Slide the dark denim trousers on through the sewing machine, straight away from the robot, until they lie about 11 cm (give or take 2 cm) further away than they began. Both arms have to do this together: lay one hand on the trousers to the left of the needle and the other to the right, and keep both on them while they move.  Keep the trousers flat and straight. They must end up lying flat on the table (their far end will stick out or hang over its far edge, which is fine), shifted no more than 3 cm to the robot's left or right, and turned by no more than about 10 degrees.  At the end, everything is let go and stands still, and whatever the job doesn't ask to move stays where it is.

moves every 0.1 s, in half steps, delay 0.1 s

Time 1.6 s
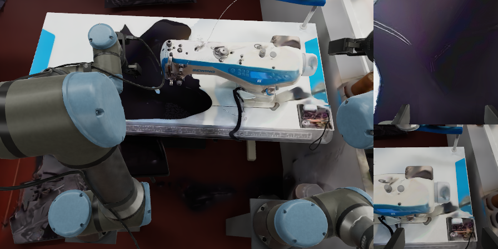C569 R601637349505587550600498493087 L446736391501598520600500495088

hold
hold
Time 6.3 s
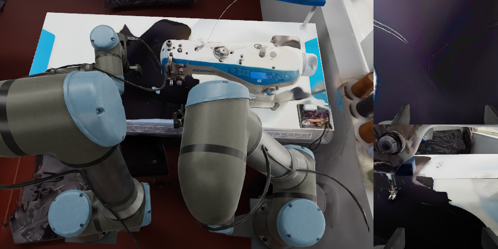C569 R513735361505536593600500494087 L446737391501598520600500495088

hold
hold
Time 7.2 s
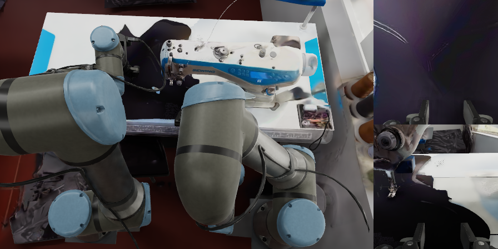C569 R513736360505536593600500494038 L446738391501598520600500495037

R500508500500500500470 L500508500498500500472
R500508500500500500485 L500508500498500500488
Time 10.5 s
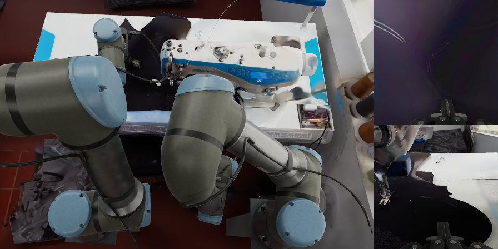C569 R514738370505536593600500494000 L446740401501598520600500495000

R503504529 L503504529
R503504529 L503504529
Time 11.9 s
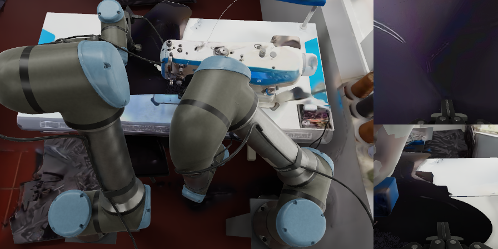C569 R514738387505536593600500494000 L447740418501598520600500495000

R501504506 L501504506
R501504506 L499504504
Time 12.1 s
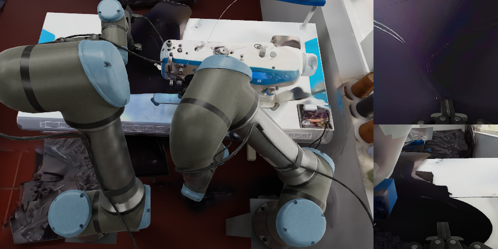C569 R514739388505536593600500494000 L447740419501598520600500495000

R502504502 L500504500
R502496500 L500496498
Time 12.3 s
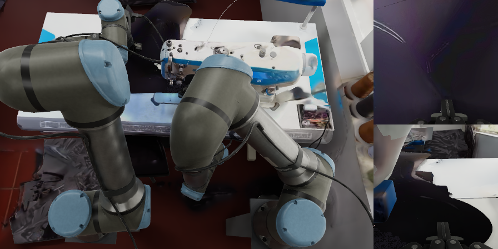C569 R514739388505536593600500494000 L447740419501598520600500495000

R500486500 L500488498
R499474484 L500472498
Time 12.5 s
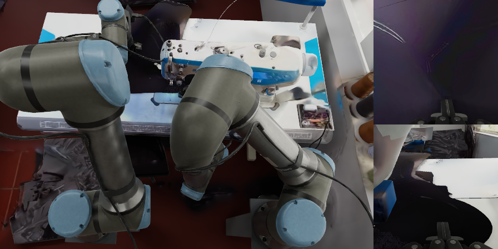C569 R514738388505536593600500494000 L448740419501598519600500495000

R498466469 L500462502
R499476471 L499470504
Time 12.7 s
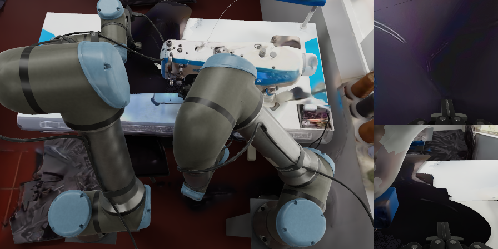C569 R514736387505536593600500494000 L448737419501598519600500495000

R500488488 L500488502
hold
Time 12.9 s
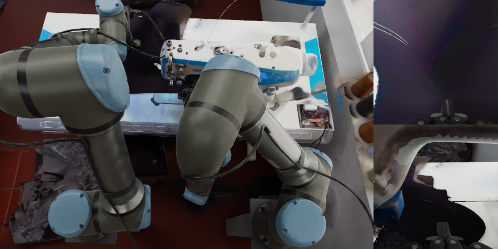C569 R514734384505536593600500494000 L448735419501598519600500495000

hold
hold
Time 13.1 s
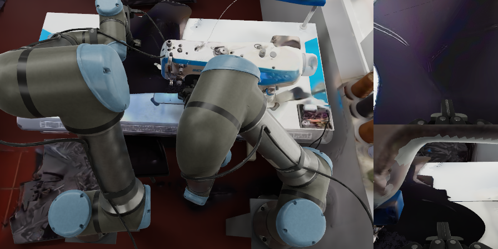C569 R514734384505536593600500494000 L448735419501598519600500495000

hold
R499480471500500500540 L499468496500500500540
R497460440500500500540 L498436491500500500540
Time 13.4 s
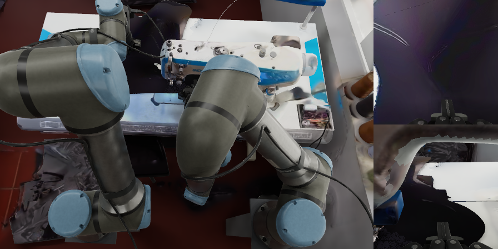C569 R514733384505536593600500494000 L448734419501598519600500495001

R496440412500500500540 L498408487500500500540
R494438409500500500540 L498404487502500500540
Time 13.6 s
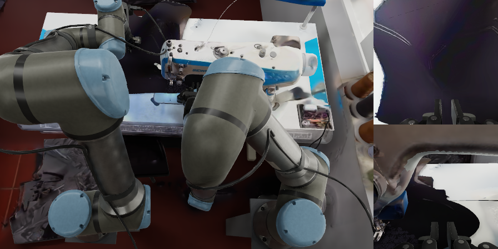C569 R514729378505536593600500494020 L448728418501598519600500495022

R495440414500500500540 L496408487502500500540
R496444420500500500540 L496414487500500500540
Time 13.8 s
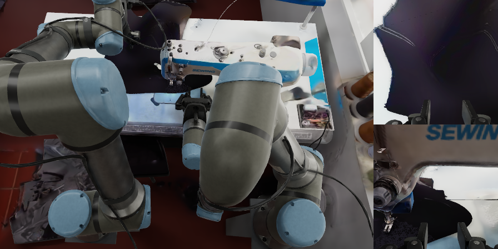C569 R514724369505537593600499494045 L448719416501598519600500495049

R498466453502500500536 L497448493500500500532
R498486479502500502524 L498476498500500500519
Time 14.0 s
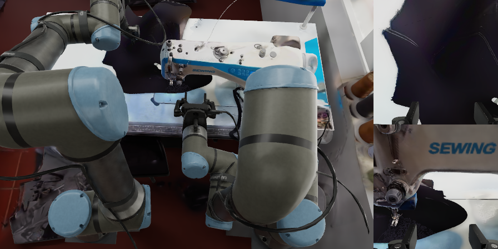C569 R513719363505536593600499494070 L447712415501598519600500495075

R500502502500500500511 L498500502500500500506
hold
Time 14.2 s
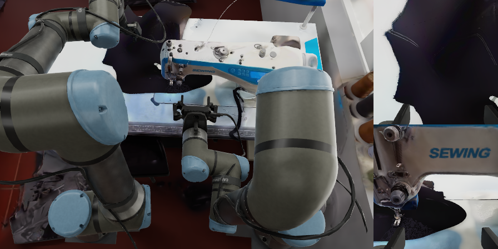C569 R513718361505536593600500494087 L447711415501598520600500495087

hold
hold
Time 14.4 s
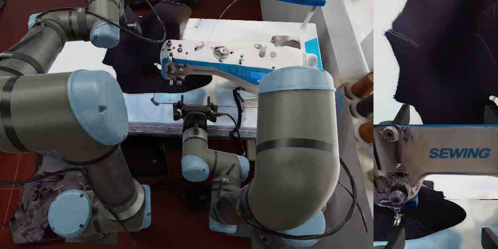C569 R513718362505536593600500494087 L447711415501598519600500495088

hold
hold
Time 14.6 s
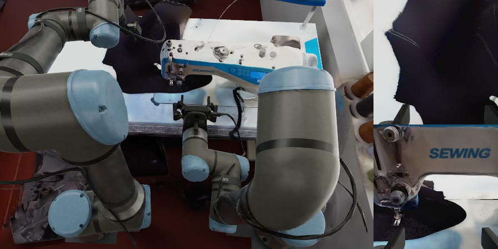C569 R513718362505536593600500494087 L447711415501598519600500495088

hold
hold
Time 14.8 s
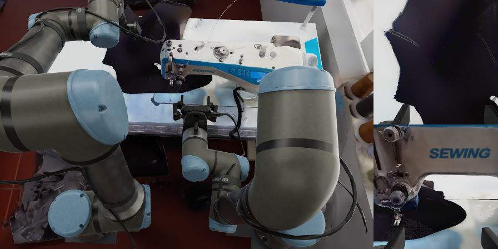C569 R513718362505536593600500494087 L447711415501598519600500495088

hold
hold
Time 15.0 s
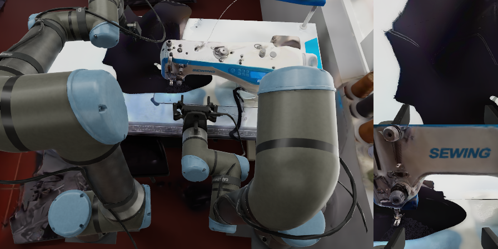C569 R513718362505536593600500494087 L447711415501598519600500495088

hold
hold
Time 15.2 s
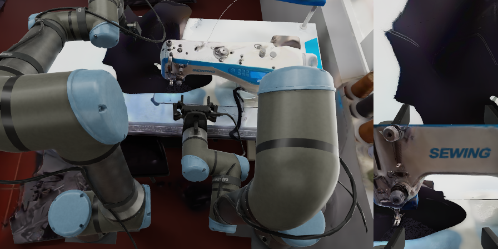C569 R513718362505536593600500494087 L447711415501598519600500495088

hold
hold
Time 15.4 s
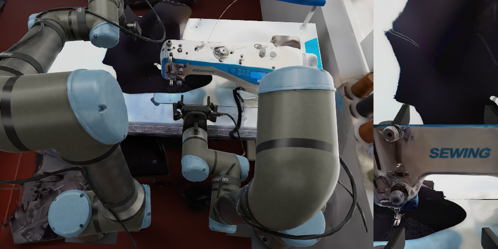C569 R513718362505536593600500494087 L447711415501598519600500495088

hold
hold
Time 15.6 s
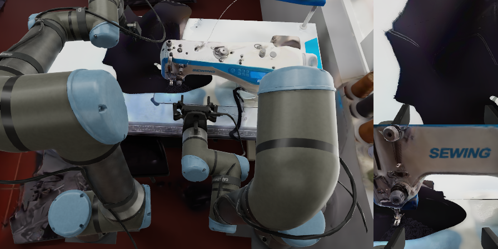C569 R513718362505536593600500494087 L447711415501598519600500495088

done
